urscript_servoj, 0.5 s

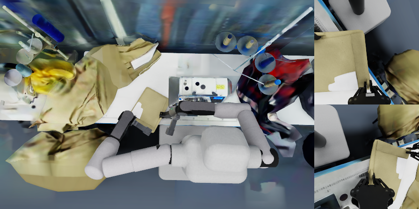R joints 50 1 -94 -85 -27 5 56, 210 227 24, -9 45 -89, 22 88 42, 11. L joints -77 104 122 -117 31 -6 -50, 177 433 24, 3 6 -100, -86 51 1, 9. Camera 79 250 1416, 15 1 -99, 3 -100 0
servoj([0.8723, 0.0103, -1.6389, -1.4760, -0.4743, 0.0910, 0.9836]) # right
rq_move(216) # right
servoj([-1.3376, 1.8104, 2.1225, -2.0502, 0.5404, -0.1029, -0.8718]) # left
rq_move(221) # left

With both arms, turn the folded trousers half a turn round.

servoj([0.7816, 0.0046, -1.5760, -1.5125, -0.4121, 0.2896, 0.9879]) # right
rq_move(255) # right
servoj([-1.3386, 1.7717, 2.0875, -1.9779, 0.6657, -0.2916, -0.8163]) # left
rq_move(255) # left
